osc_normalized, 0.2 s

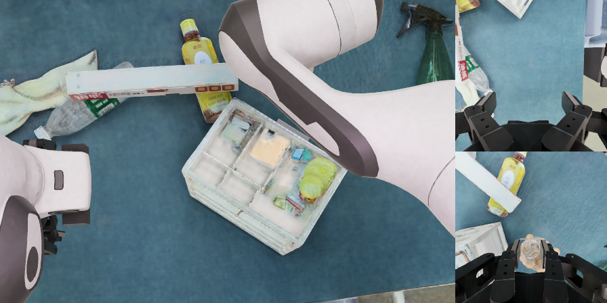R 575 -90 265, 0 0 -100, 64 -77 0, 26. L 336 244 315, 3 -1 -100, -100 2 -4, 85. Camera 209 17 1110, 22 -2 -98, -8 -100 0

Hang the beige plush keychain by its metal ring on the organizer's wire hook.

[-0.017, 0.057, 0.113, 0.002, -0.003, -0.223, 1.00, 0.000, 0.000, 0.000, 0.000, 0.000, 0.000, -1.00]
